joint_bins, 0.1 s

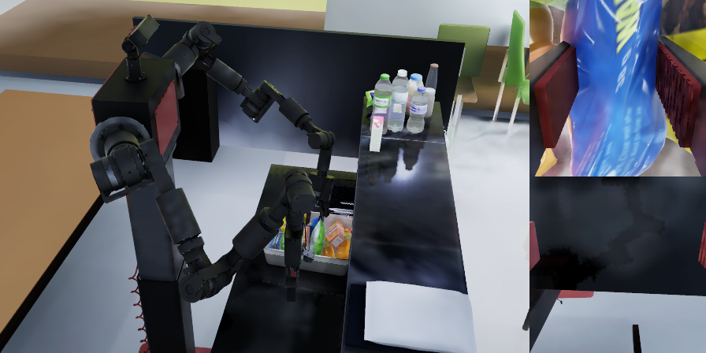R joints -70 61 126 -110 44 141 16, 449 -440 379, 1 1 -100, -4 -100 -1, 86. L joints 39 78 -42 -44 -75 64 74, 496 198 74, -10 -33 -94, -95 31 0, 38. Camera 488 -1562 1513, -8 82 -56, 99 10 0

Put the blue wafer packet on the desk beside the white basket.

128 128 128 128 128 128 128 255 128 128 128 128 128 128 128 100
